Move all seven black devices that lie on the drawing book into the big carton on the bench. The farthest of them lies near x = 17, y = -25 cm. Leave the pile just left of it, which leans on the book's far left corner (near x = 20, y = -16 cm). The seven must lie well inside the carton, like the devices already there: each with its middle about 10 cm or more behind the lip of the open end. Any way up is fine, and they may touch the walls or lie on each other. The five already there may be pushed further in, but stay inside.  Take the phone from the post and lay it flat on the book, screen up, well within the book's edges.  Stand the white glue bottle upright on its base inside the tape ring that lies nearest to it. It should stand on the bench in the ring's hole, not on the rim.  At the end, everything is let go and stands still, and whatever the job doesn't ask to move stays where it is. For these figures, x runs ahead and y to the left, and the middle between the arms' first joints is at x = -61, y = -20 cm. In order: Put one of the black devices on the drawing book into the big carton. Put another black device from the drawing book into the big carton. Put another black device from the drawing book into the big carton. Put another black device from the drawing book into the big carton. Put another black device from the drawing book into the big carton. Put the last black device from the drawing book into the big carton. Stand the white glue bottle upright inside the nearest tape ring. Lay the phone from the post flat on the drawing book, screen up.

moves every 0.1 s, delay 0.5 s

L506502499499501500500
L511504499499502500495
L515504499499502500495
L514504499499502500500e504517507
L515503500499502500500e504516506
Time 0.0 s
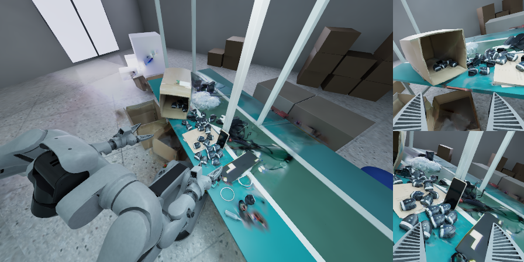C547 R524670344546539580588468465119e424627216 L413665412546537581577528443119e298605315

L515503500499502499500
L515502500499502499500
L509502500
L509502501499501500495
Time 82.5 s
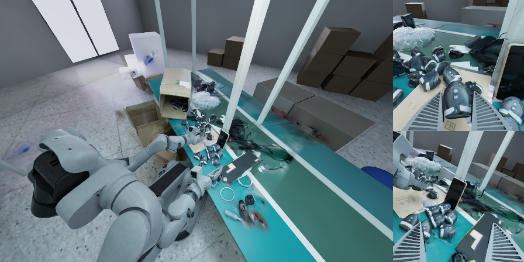C547 R524670344546539580588468465119e424627216 L513691423553553566578500437053e390665346

L490501509
L488501511
L488501511
L489502510500499501500
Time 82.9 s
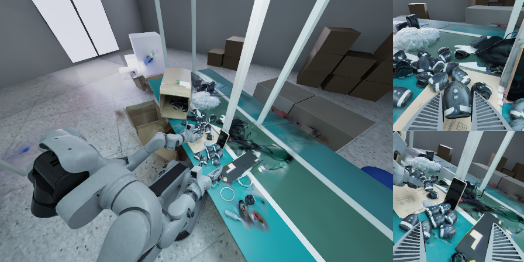C547 R524670344546539580588468465119e424627216 L509691428552554567579501438053e388665347

L488502511
L489501510
L492501507501499501500
L492501507
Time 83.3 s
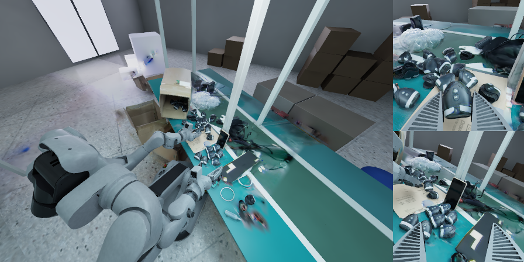C547 R524670344546539580588468465119e424627216 L505691432551553568579502439053e386665349

L489501510
L487501513
L489502510500499501500
L489502510
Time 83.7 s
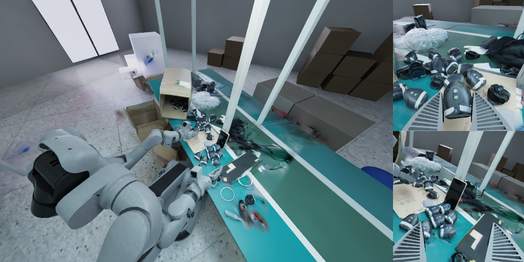C547 R524670344546539580588468465119e424627216 L501691435550553569580502440053e384665350

L489501511
L488500511501499500500
L492500508
L492500508
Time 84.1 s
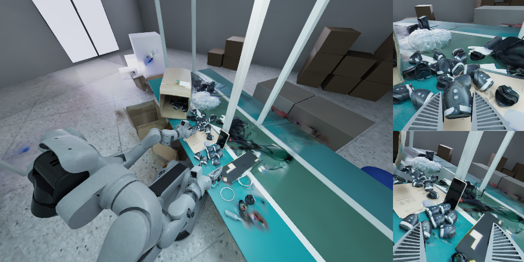C547 R524670344546539580588468465119e424627216 L498691439549553570581503441053e381665351

L490500510500499501500
L489500511
L489500511
L489499512501499501500
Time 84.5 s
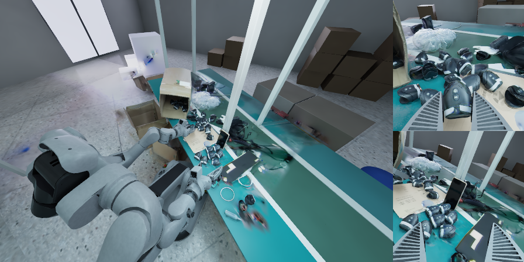C547 R524670344546539580588468465119e424627216 L494691443547553570582504442053e379665352

L489500511
L489500512e490497507
L491500509
L490498510501499500500
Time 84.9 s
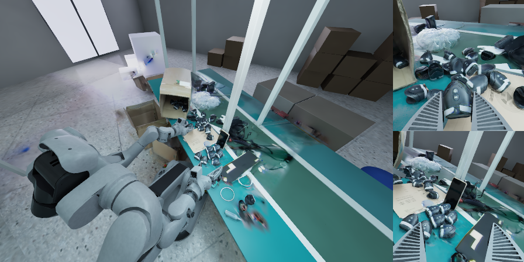C547 R524670344546539580588468465119e424627216 L490691447546553571582504443053e377665353

L490498511501498500500
L490499512
L489500512
L489499512501499501500
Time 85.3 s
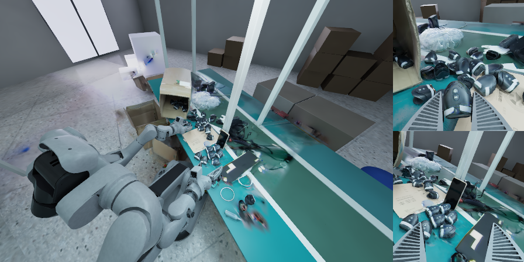C547 R524670344546539580588468465119e424627216 L486692450545553571582505444053e375664355

L489499512
L489499512
L492500509
L492500509501499500500
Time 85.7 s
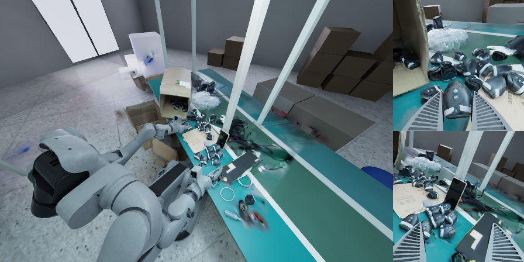C547 R524670344546539580588468465119e424627216 L482691454544553573583506445053e372663356

L490499511
L489500512e491496507
L489501511500499501500
L487499513
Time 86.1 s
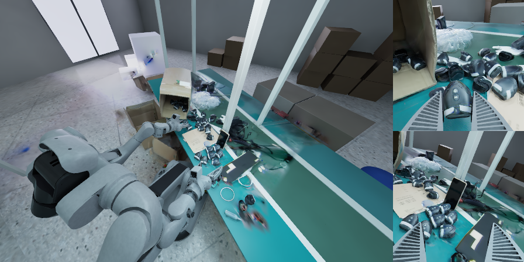C547 R524670344546539580588468465119e424627216 L478691459543553573584507446053e370663358

L488499513501498501500
L488500512
L492499509
L492499510
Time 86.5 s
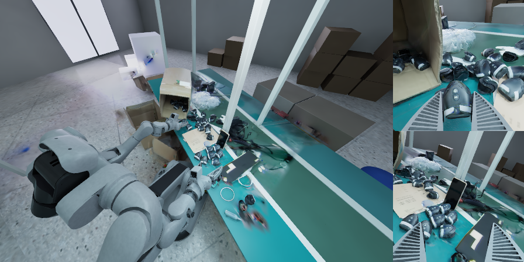C547 R524670344546539580588468465119e424627216 L475691462542552574584507446053e367662359

L491499511501499500500
L489499513
L489499512
L488499513501499501500
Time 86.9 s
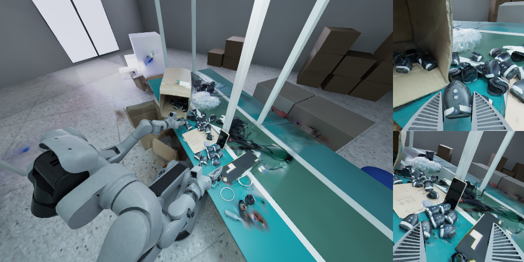C547 R524670344546539580588468465119e424627216 L470691466540552575585509448053e366661361

L489499512
L490498513501499500500
L492498510
L493500510500499500500
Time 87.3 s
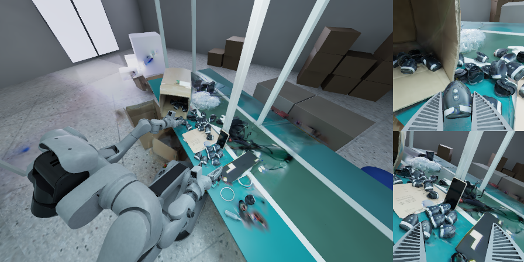C547 R524670344546539580588468465119e424627216 L467691470539552576586509449053e364660362

L492501512500498500500
L492500514
L491500514501498500500
L490499515
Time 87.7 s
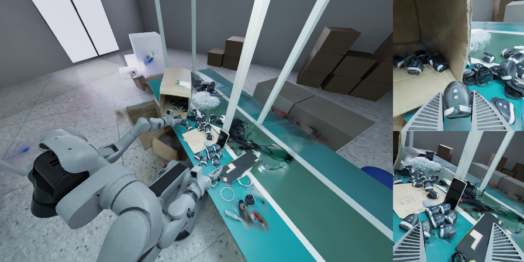C547 R524670344546539580588468465119e424627216 L463691474538552577586511450053e362659363

L490500515501498501500
L490499515
L493498511
L493499513501498501500
